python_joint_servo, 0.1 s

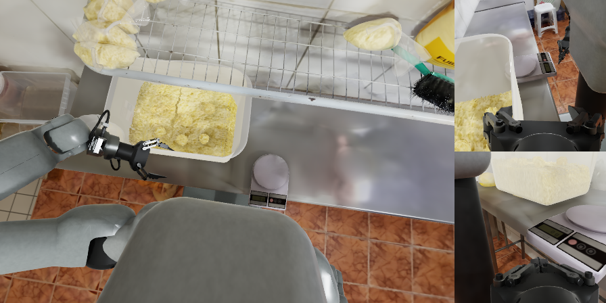R joints 35 -69 -125 113 17 38 -50, 71 -201 8, 56 73 -40, 79 -61 0, 0. L joints 48 41 5 -135 -60 -26 47, 198 171 246, -4 -76 -65, -98 15 -11, 89. Camera 124 -33 963, 20 3 -98, 15 -99 0
right.servo_j([0.603, -1.202, -2.181, 1.978, 0.293, 0.671, -0.874])
right.gripper.move(0.000)
left.servo_j([0.840, 0.711, 0.096, -2.360, -1.041, -0.447, 0.820])
left.gripper.move(0.089)

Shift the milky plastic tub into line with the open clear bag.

right.servo_j([0.679, -1.190, -2.210, 1.942, 0.273, 0.637, -0.867])
left.servo_j([0.845, 0.713, 0.041, -2.333, -1.100, -0.432, 0.875])
